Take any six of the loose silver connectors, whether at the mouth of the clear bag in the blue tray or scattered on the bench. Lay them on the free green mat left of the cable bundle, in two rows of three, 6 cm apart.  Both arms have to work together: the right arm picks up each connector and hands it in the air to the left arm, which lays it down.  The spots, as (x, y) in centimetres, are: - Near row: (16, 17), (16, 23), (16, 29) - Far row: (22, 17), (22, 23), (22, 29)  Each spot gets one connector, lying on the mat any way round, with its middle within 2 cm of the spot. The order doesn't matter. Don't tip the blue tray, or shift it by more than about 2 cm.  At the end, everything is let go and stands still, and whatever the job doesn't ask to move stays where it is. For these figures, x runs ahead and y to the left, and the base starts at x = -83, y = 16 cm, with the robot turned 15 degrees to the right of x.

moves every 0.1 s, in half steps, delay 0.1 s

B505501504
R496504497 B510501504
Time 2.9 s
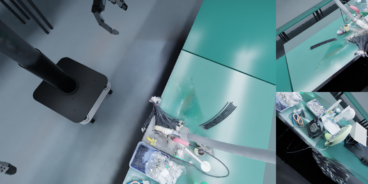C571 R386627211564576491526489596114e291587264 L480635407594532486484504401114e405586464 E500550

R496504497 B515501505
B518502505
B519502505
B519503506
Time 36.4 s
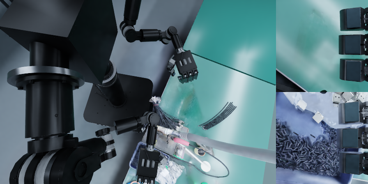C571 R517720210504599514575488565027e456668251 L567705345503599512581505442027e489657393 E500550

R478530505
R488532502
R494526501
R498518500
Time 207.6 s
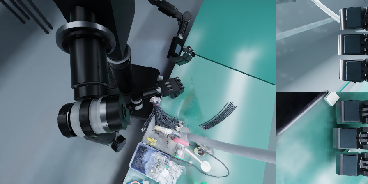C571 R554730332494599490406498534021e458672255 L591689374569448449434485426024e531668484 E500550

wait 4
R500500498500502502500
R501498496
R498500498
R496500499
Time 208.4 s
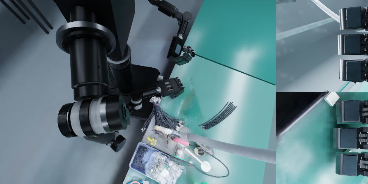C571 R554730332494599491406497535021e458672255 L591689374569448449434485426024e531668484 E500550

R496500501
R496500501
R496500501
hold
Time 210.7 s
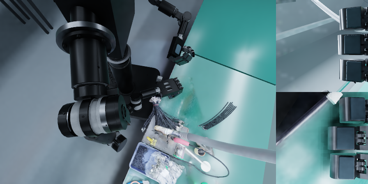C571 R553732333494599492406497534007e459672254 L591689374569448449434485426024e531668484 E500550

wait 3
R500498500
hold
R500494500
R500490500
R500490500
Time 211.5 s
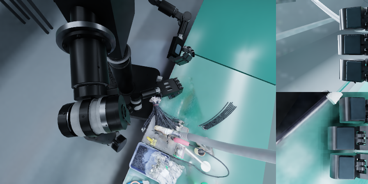C571 R553732332494599491406497534007e458672254 L591689374569448449434485426024e531668484 E500550

R502488500
R506486499
R510486498
R517488494
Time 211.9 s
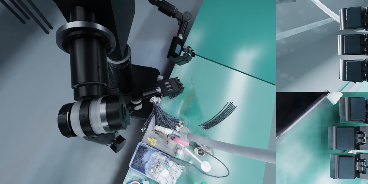C571 R554730332494599491406497534007e458672254 L591689374569448449434485426024e531668484 E500550

R523490491
R519494494
R513496495
R506496499
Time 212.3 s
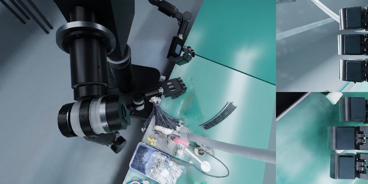C571 R557728331493599491406497534007e459672254 L591689373569448449434485426024e531668484 E500550

hold
hold
hold
R506490499 L498500500
R514482499
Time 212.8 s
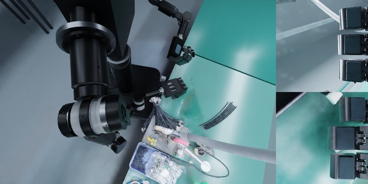C571 R558728330493599490406497534007e459672254 L591689373569448449434485426024e531668484 E500550

R525464501 L496498501
R533448503502502500500 L496498501
R537436511504510501500 L496498501
R541428518504516501500 L496496501
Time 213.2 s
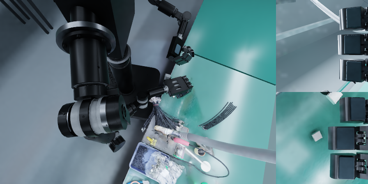C571 R565719330494599490407498536007e458672260 L590689374569448449434485426024e530669484 E500550

R538422527507518503500 L494498491492500493500
R540420524507520503500 L492500481485502489500
R540420526509520504500 L489504459473506479500
R542420526507518503500 L488506441461508469500
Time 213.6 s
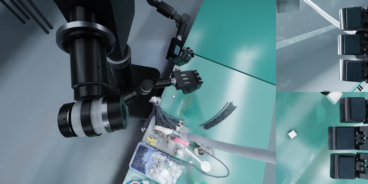C571 R574702333491599492413496548007e454668284 L589688371563438453431484429024e529669481 E500550

R541422530507518503500 L491506438468506476500
R543424530507520503500 L494502440476504484500
R537438541507522503500e557482547 L491500445488502492500
R533454550504522501500e571492526 L491498449
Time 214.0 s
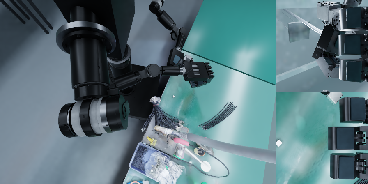C571 R582686340489599498421492560007e459660305 L587690359549420466426482435024e532669464 E500550

R528472547502516502500 L489494457
R523482542500512500500 L491492465
R513492534500506500500e542498503 L496490480
R508500519e532508489 L498488492
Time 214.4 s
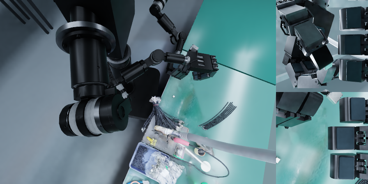C571 R587681349488599501428490569007e470657310 L585688350549420466425481436024e532668458 E500550

R504502507 L500494498
hold
hold
hold
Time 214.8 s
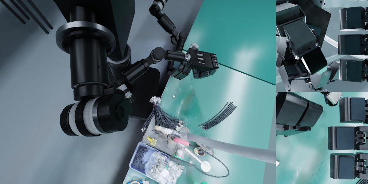C571 R588682351487599500428491569007e473658309 L585687349549419466425482436024e532668457 E500550

L500494498
L499486494
L499480494
L497480495
L497484496
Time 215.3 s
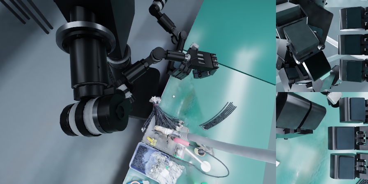C571 R588682351487599500428491569007e473658309 L585684348549420467426481436024e531668458 E500550

L500490498
hold
hold
hold
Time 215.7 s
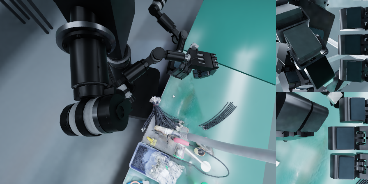C571 R588682351487599500428491569007e473658309 L584682348549419467425481436024e531668458 E500550

hold
L500498500
L500496498
L500492498
L502490498498500500500
L502492498
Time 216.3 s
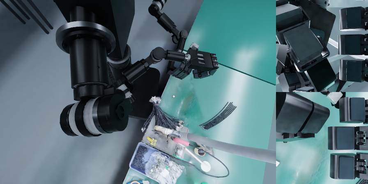C571 R588682351487599500428491569007e473658309 L584681348549419467425481436024e530668458 E500550

L500494498
hold
hold
hold
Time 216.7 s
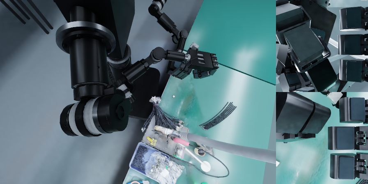C571 R588682351487599500428491569007e473658309 L584680347549420467426481436024e530668458 E500550

hold
L500496500
L502494500502498500500
L500494498
L498496498
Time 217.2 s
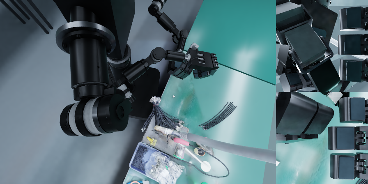C571 R588681351487599500428491569007e473658309 L585679347550420467426481435024e530668459 E500550

hold
hold
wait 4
L500500502500500500494
L500498502500500500494
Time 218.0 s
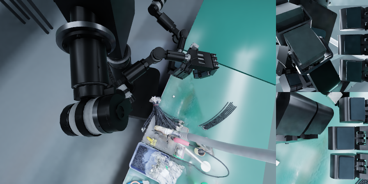C571 R588681351487599500429491569007e473658309 L585679347550420467426482435021e530668459 E500550

hold
L502498502
L502498502500500500493
L500498502500500500493
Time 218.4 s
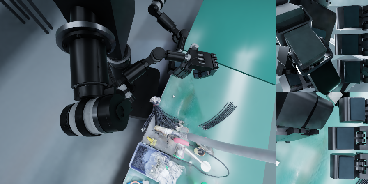C571 R588681351487599501429490569007e473658309 L585679347550420466426482435010e530669459 E500550

hold
L500498500
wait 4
L500502502500500500511
L500502502500500500511
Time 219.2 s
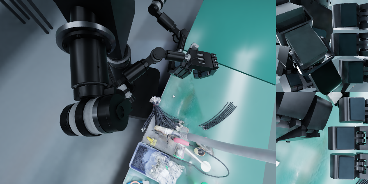C571 R588681351487599500428491569007e473658309 L585679347549420466426482435014e530669459 E500550

L502502502
hold
L500500500
L500498500
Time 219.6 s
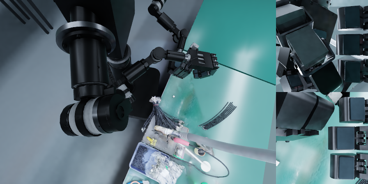C571 R588681351487599500428491569007e473658309 L585679347549420466426482435020e530669459 E500550

hold
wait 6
L500502498
L500502500500500500491
L500500500500500500491
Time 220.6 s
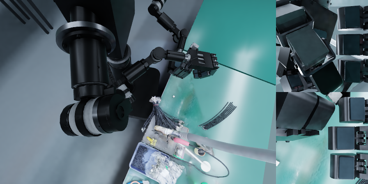C571 R588681351487599501428490569007e473658309 L585679347549420466426482435015e530669459 E500550

hold
L500500500
hold
hold
hold
hold
hold
L500498502
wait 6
R500500500500500500510
R500498500500500500510
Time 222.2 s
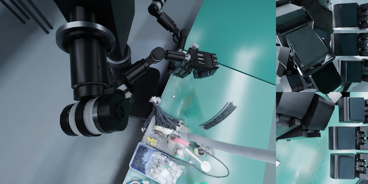C571 R588681351487599501428491569011e474658309 L585679347549420466426482435010e530669459 E500550

R498498500
R498498502e517510484
R500492502e521510483
R502488502
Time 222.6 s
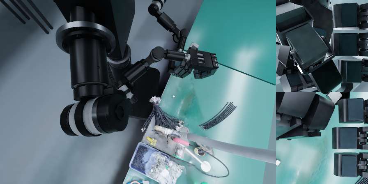C571 R588681351487599500429491569015e475659308 L585679348549420466426482435010e530669460 E500550

R502482502
R502476502
R505468503502500500513e523500495
R505462503502500500513e529500494
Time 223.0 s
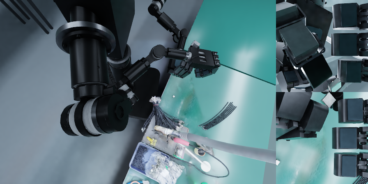C571 R588677352487599501428490569020e477658308 L585679348549420466426482435010e530669460 E500550

R504478501
R502494500
hold
hold
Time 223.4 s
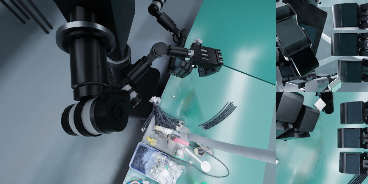C571 R589673352488599502428490569027e479658308 L585679348549420466426482435010e530669460 E500550

hold
R497490497 L502508508
R494478489 L501514514
R481470467500498500500 L501524522499500506500
R469466449500494500500e488526462 L500534529499498513500
R452484426502490500505e475544430 L496530519499492535500
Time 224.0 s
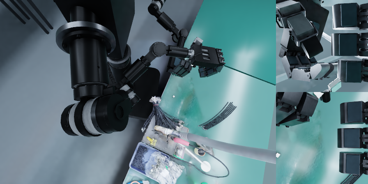C571 R585667345488599500427491568027e475661304 L585683352552421467427479435010e527669461 E500550

R437506407502486500505 L492524510499486553500
R423524404500490502500 L487522505500484557500
R415534407500494502500 L488522502500484561500
R413538406500494502500e421526377 L488520502498484560500
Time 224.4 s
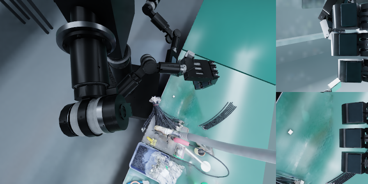C571 R572669328488599500422490562031e465668288 L584688354582449473448454428010e518671463 E500550

R413538406498494500500e421514363 L488520502498484560500
R431530424 L490520502498484560500
R448522445498496500500 L490520502498484560500e443494479
R474512473 L490520502498484560500e444492477
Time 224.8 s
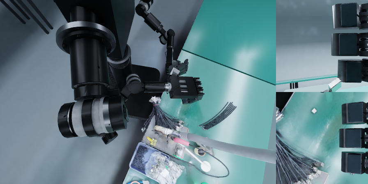C571 R556675310488599499420490559031e450670266 L582693354599492485484436425010e506671461 E500550

R494506491 L490520502498482560500
L489528494500484559500
L489532488500484559500
L489534486498482560500
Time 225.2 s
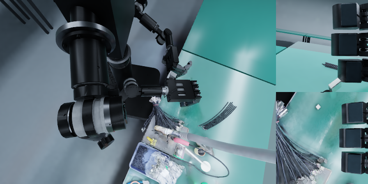C571 R554676308488599499420491559031e446670261 L579699353592539497524438426010e498669456 E500550

L488536484498482560500
L488538482500484559500
L488538482500484559500
L490536484498484560500
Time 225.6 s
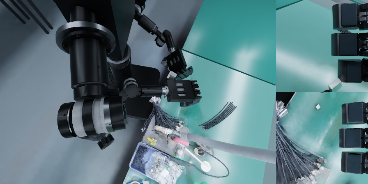C571 R554676308488599499420491559031e446670261 L576707350563577507559458431010e495667449 E500550

L492538483500484559500
Re496498511 L492538483500484559500
Re494498511 L492538483500484557500e535500482
L495538487500488541500e535502493
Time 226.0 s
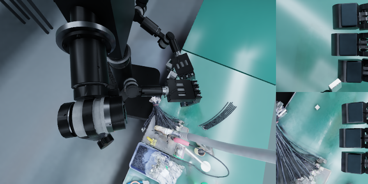C571 R554676308488599500420491559031e446669262 L573716346519597511580491440010e499665442 E500550

L498540490501492526500
L496542493499496515500
L501542494
L499532494
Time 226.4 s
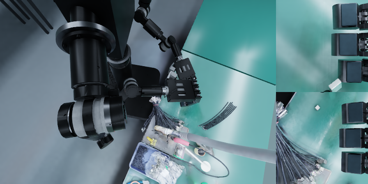C571 R554676308488599500420491559031e445669262 L573726344502599513583505444010e504665440 E500550

L499524496
L500514498e514504509
L500508500e511506514
L502506502
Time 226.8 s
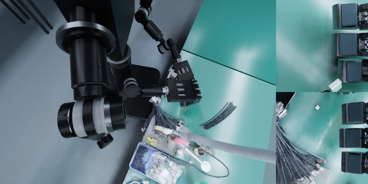C571 R554676308488599500420491559031e445669262 L572730343502599512583505444010e506665439 E500550

hold
hold
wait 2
L500502500
L500502500500500500508
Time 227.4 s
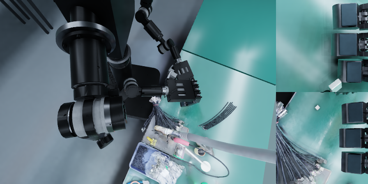C571 R554676308488599500420491559031e445669262 L572731343502599512583505444010e507665440 E500550

L498502500500500500508
L500500500500500500508
L500496500500500500507e507506513
L500490500e504506518
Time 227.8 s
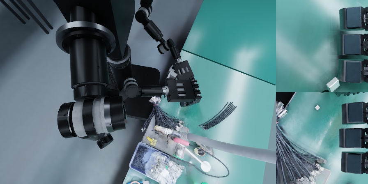C571 R554676308488599500420491559031e445669262 L573730343502599512583505444023e507665440 E500550

L500488502
L499474504
L499462506
L499450513502502498508
